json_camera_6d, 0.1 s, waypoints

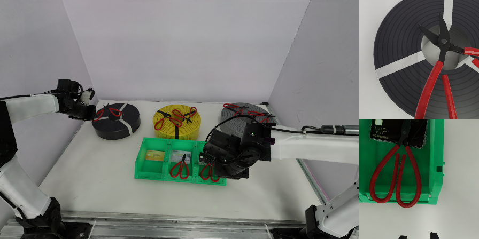R 156 181 601, -3 47 88, 99 10 -3, 17. L -403 -19 803, 5 16 99, 99 9 -6, 8. Camera 662, 1 -76 -65
{"right": {"position": [0.156, 0.181, 0.601], "rotation": [0.103, -0.877, 0.469, 0.994, 0.103, -0.026], "gripper": 0.017}, "left": {"position": [-0.403, -0.019, 0.803], "rotation": [0.098, -0.983, 0.158, 0.994, 0.089, -0.063], "gripper": 0.008}}

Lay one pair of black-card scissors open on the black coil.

{"right": {"position": [0.155, 0.182, 0.601], "rotation": [0.101, -0.874, 0.476, 0.995, 0.100, -0.028], "gripper": 0.016}, "left": {"position": [-0.436, -0.022, 0.835], "rotation": [0.094, -0.984, 0.149, 0.994, 0.083, -0.076], "gripper": 0.000}}
